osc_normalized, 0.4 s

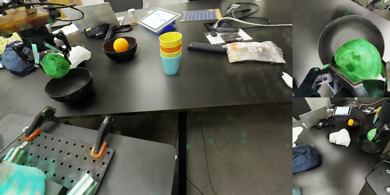R 343 154 128, 2 0 -100, -66 75 -1, 73. Camera 47 -296 361, 64 31 -71, 31 -94 -14

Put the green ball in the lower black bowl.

[-0.003, -0.005, -0.304, -0.004, -0.001, 0.001, 0.23]
